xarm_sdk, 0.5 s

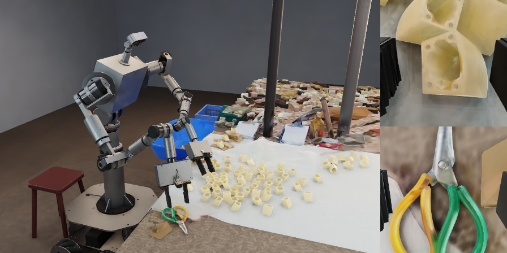R 507 -557 93, 25 -25 -94, -71 -70 0, 65. L 506 -151 34, 55 -41 -73, -40 -89 20, 56. Camera 967 -1676 858, -32 88 -34, 94 34 0
right.set_servo_cartesian([506.8, -556.5, 92.7, -180.0, -20.5, -45.3])
right.set_gripper_position(769)
left.set_servo_cartesian([506.1, -150.8, 33.6, 164.4, -41.0, -13.9])
left.set_gripper_position(663)

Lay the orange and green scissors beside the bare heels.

right.set_servo_cartesian([508.4, -557.8, 84.9, -180.0, -20.4, -49.7])
right.set_gripper_position(760)
left.set_servo_cartesian([504.4, -152.6, 34.4, 164.2, -41.2, -14.1])
left.set_gripper_position(658)
